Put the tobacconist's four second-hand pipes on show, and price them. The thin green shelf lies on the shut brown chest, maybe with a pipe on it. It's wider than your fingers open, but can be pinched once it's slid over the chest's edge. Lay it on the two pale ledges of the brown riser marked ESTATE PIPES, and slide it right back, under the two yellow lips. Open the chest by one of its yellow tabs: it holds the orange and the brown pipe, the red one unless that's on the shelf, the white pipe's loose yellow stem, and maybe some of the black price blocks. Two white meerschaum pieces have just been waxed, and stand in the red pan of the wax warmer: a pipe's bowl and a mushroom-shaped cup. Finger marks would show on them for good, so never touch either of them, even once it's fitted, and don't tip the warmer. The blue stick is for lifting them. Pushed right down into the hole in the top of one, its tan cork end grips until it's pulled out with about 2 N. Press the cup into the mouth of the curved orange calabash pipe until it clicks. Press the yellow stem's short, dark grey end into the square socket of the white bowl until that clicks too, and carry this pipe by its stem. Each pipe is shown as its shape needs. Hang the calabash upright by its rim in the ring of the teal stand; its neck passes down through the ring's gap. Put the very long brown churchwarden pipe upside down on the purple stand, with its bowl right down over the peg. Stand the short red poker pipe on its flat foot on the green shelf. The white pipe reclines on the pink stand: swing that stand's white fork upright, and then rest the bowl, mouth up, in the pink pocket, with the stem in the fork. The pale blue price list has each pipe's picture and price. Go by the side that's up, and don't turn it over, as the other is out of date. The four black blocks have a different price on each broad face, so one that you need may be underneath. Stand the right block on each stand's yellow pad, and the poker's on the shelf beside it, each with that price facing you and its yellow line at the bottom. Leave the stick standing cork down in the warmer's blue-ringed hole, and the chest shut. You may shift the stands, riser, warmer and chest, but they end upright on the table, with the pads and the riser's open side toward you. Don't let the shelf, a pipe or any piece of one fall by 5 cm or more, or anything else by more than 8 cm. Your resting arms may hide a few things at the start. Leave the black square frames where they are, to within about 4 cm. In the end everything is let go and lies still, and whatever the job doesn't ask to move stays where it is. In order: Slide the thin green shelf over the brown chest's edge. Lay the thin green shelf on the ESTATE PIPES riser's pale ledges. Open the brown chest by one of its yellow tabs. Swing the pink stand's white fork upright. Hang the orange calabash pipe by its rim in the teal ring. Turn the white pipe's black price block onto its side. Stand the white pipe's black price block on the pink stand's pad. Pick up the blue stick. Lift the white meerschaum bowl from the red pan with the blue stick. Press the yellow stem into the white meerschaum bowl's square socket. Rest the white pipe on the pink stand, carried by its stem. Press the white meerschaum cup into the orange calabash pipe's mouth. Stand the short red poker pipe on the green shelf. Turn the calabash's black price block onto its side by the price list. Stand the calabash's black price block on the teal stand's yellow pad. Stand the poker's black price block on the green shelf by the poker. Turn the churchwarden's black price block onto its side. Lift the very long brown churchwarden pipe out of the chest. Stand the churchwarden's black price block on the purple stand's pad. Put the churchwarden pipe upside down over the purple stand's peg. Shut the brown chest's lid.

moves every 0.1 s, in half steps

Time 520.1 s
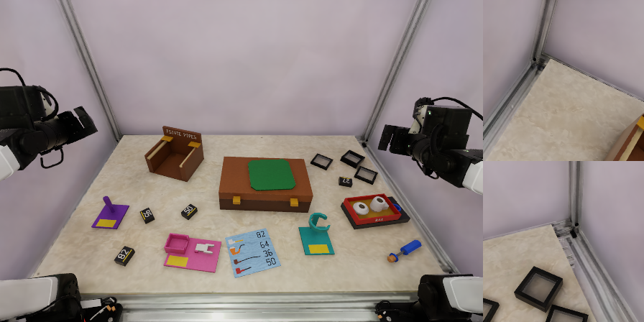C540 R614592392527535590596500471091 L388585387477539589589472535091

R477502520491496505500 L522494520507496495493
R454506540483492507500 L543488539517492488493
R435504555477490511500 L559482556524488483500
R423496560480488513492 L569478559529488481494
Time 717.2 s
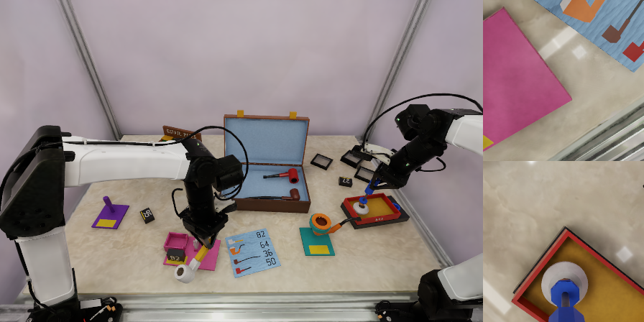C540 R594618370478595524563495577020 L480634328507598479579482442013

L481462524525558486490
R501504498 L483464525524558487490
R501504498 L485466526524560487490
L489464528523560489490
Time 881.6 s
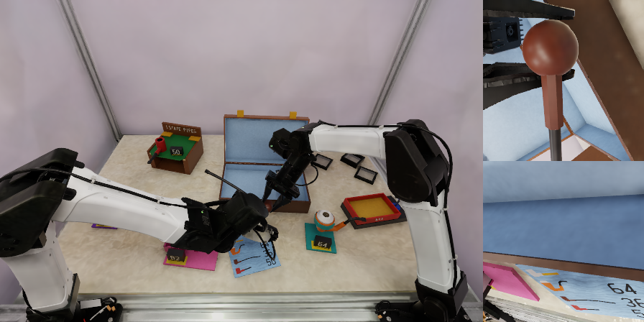C540 R519637363451581467586537464028 L502625357527548583451581469041

L521506535497504496500
L521500530498504495500
L523494529498504495500
L523490529499504493500
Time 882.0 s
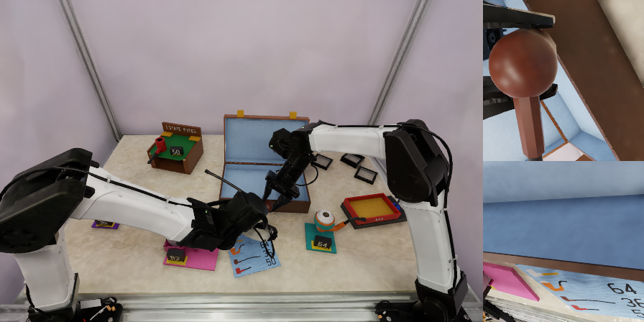C540 R519637363451581467586537464028 L503630361526550583449580468041

L523488531499502493500
L522488529500504491500
L522488529500504491500
L521488530499504493500
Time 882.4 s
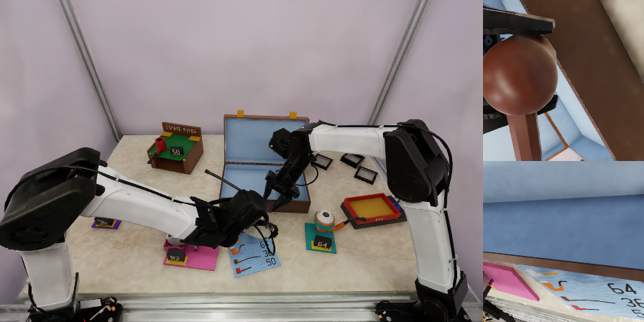C540 R519637363451581467586537464028 L504631363526550583449580468041

L521488530499502493500
L521486526499502493500
L519482520499504493500
L517480515499504493500
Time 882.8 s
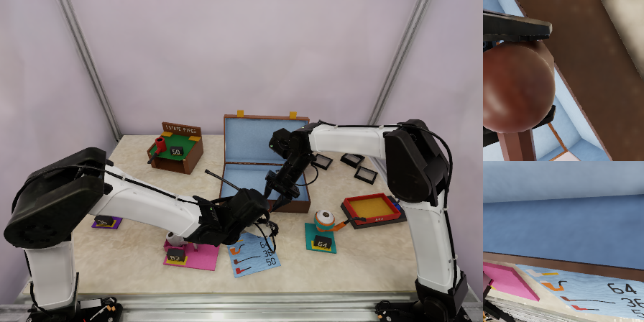C540 R519637363451581467586537464028 L504632365525550583449580468041

L517480515499504493500
L515478514500502491500
L515480514500502491500
L513482513499502493500
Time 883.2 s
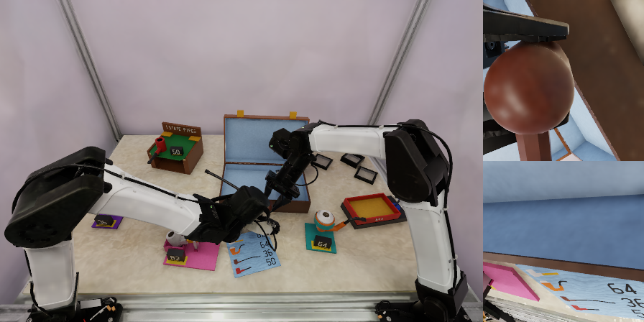C540 R519637363451581467586537464028 L505631366526550583450580468041

L509488509
L505494503
hold
hold
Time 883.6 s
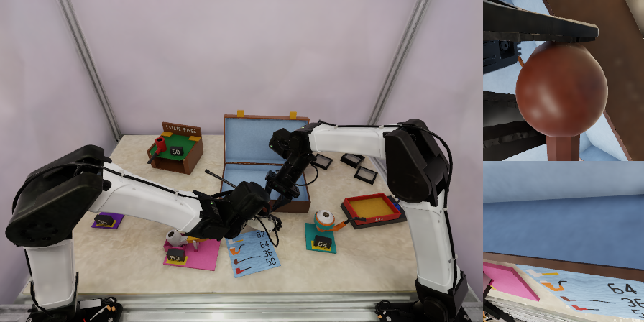C540 R519637363451581467586537464028 L506630367528549582451581468041

hold
hold
L498500499500500500460
L498500499500500500460
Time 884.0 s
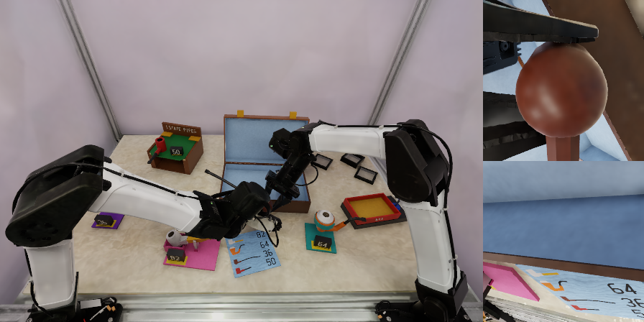C540 R519637363451581467586537464028 L506630367528549582451581468016

L498500499500500500475
L501498498500500500494
L500500500500500500494
L500500500500500500494
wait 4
R500500500500500500516
R500500500500500500516
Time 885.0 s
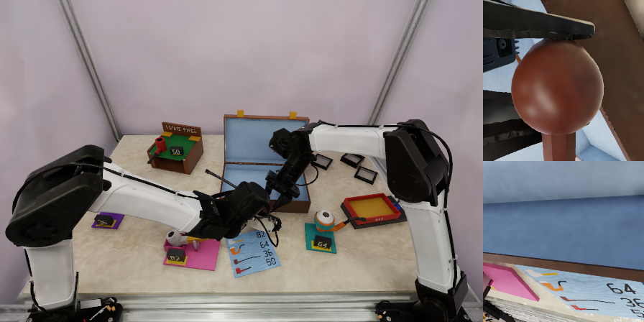C540 R519637363451581467586537463035 L506630367528549582451581468007

R499500502500500500515
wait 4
R508488502
R517478502498500499500
R527460509
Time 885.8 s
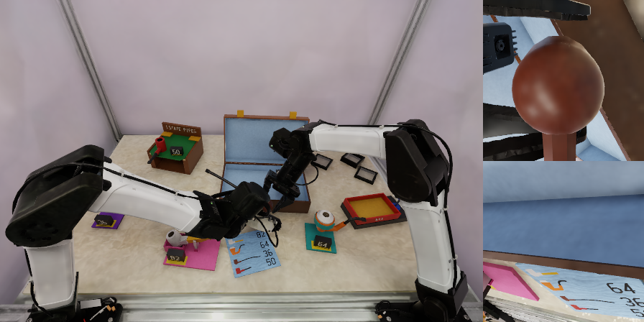C540 R519636363452581467586536464043 L506630367528550582451581468007

R534446517
R539432524
R543428526501500503500
R535450511
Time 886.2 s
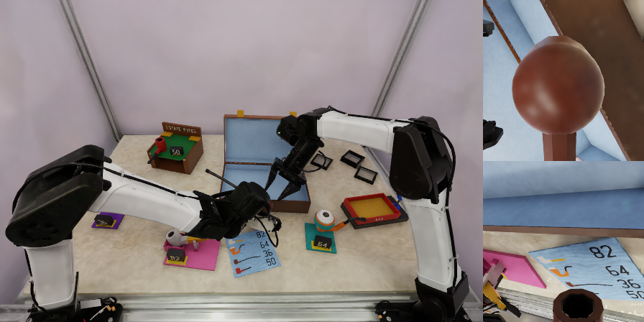C540 R523628369450581469585538464043 L506630367528550582451581468007

R524472496
R512486488
R505486489
R504486493
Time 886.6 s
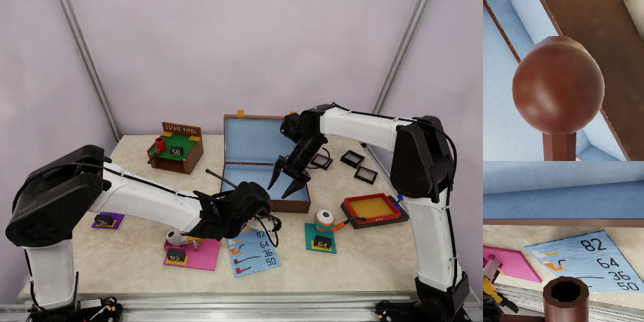C540 R526627368451581467586537464043 L506630367528550582451581468007

R503486495
R499488497
R498488499
R499488502
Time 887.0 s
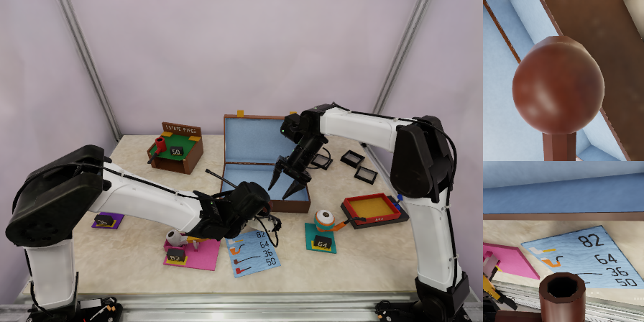C540 R526626367452581466586536464043 L506630367528550582451581468007

R499488502
R499490502
R499490502
R499492502
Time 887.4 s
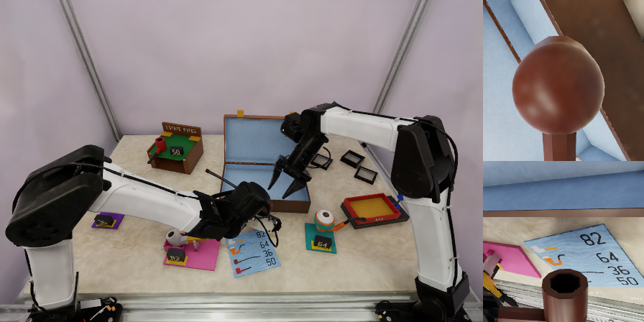C540 R526626367451580466586537464043 L506630367528550582451581468007

R499496502
R500498500
R500502500
hold
R508486502 L481482497492488494494
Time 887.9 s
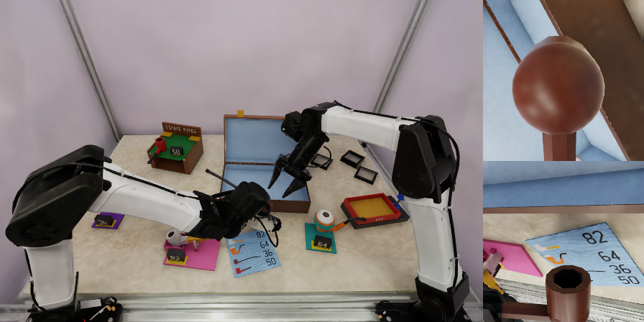C540 R525625368451580467585538464043 L506630367528550582451581468007

R516470503 L462464495481476488494
R521456508514502494500 L441450493473466482494
R522450509530504488500 L426432492470458479494
R522452511542504483500 L410436493469454476494
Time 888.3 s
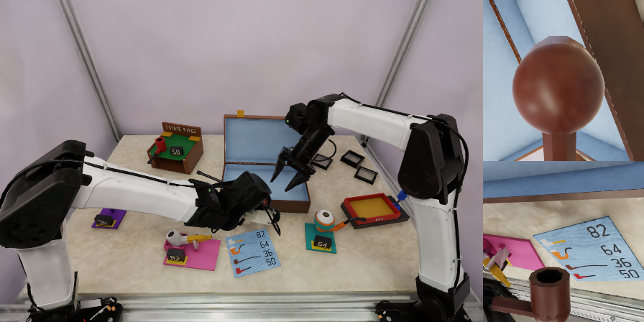C540 R528617369450582473585540466043 L501624366521556580463580453007

R522458515549506477500 L402454492466454479494
R515478519549508473500 L389484485464456482494
R508496524548510470500 L382502482461456483494
R507514526537510476500 L406506483470468488494
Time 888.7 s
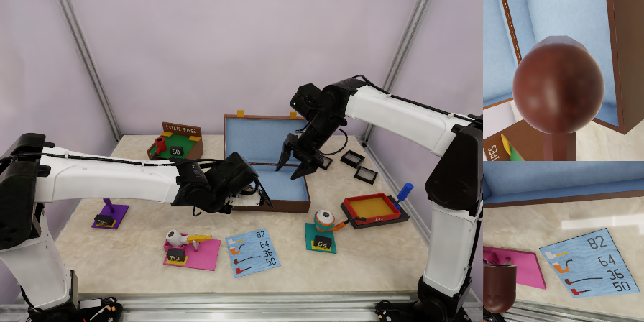C540 R529608369456589494587541475043 L489619366512566575483575436007

R504512533536512477500 L406508478470470488494
R502508537537512480500 L401516474471472490494
R498502537537510480500 L398522472470474492494
R492496539540510482500 L390520475470474492494
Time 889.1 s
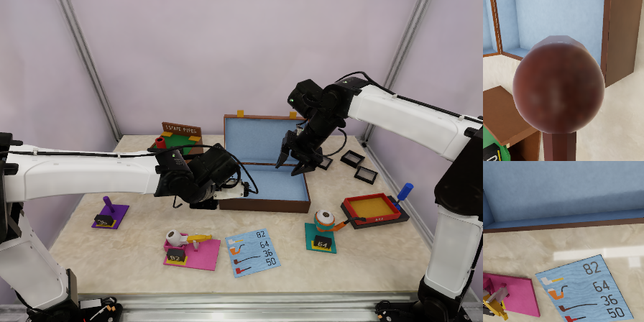C540 R529606371462592508590539479043 L477620365507573568498568427007

R490492542540510482500 L389516476471474490494
R490488548542512483500 L390516475471476490494
R485484553544512484500 L386516473473476491494
R481476557546512485500 L390516470472478493494
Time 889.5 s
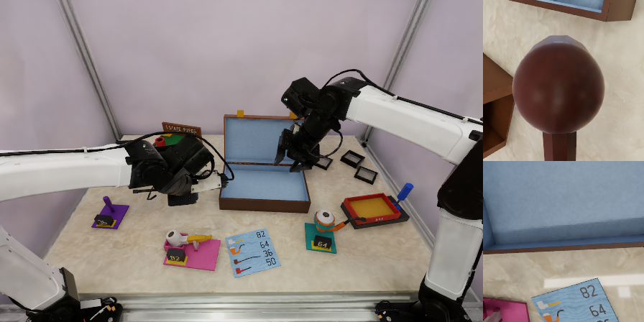C540 R528605373468593519592535483043 L464619364505578562511561422007

R476470562548512488500 L391518468470480492494
R481478553538512490500 L418520471475486497494
R480486555537512489500 L419522469476486495494
R478488558539512488500 L416524467474486494494
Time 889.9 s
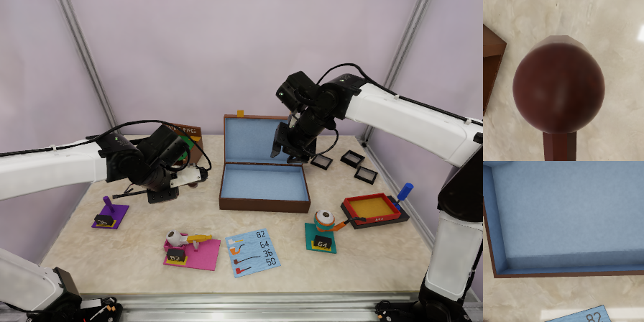C540 R526600378472589535593534487043 L451619363503583555524553419007

R471484564543512485500 L401524467470482492494
R473496556535510488500 L418518471476486495494
R471500559536512486505 L426518468476490495494
R469510563538512485505 L426524464472490493494
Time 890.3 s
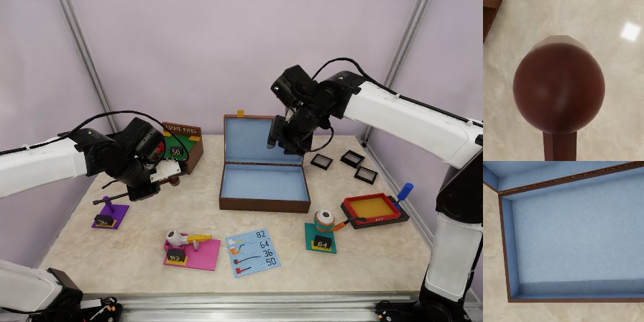C540 R524596382475584548594533489046 L438618363502587549537545419007

R465510565542512483500 L414526462470488492494
R459508569547510481500 L400522464469480491494
R460506572550510480500 L408520461468482489494
R464506569547510481500 L428522460468486489494
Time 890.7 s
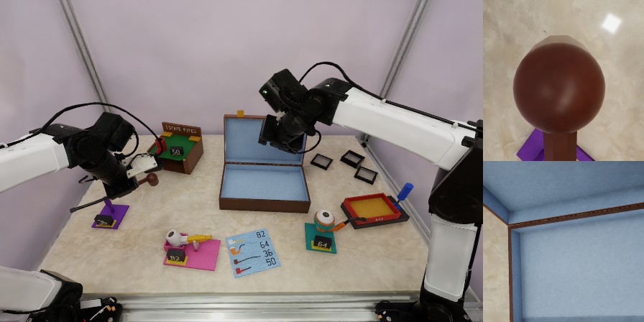C540 R520595387481577561595529493047 L423620362500591541551535421007

R465508570549512482500 L429518463469486487494
R464510569552512481500 L430514465468484484494
R469516563546512480500 L441508471472488484494
R468524560546514478500 L437510474472484484494
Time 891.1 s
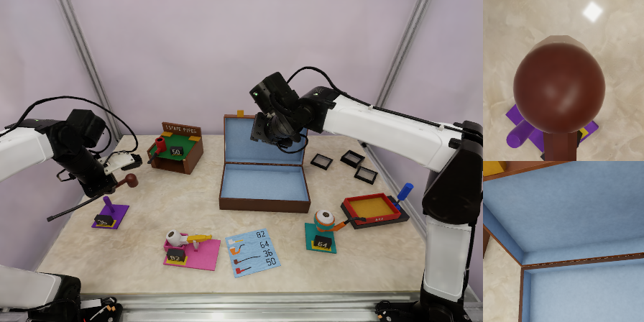C540 R516592393485565575596526497047 L410620360500595532564524427007

R465528561546514478500 L440516473470484483494
R471528555544514479500 L449516473472486484494
R465526558548514479500 L439518474469480480494
R463522562554514477500 L440518473469476478494
